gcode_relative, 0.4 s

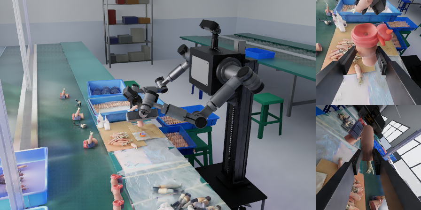R 487 -90 204, 32 93 -15, 67 -11 74, 19. L 487 48 185, -14 -84 -53, -99 12 6, 33. Camera 943 1614 869, -32 -88 -34, -94 34 0

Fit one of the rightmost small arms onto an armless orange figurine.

T1 G91 G1 X-2.0 Y7.7 Z5.2 A-1.6 B-6.4 C9.1 S0.0
T2 G91 G1 X-14.1 Y-12.9 Z5.6 A-1.3 B-0.2 C-6.1 S0.0
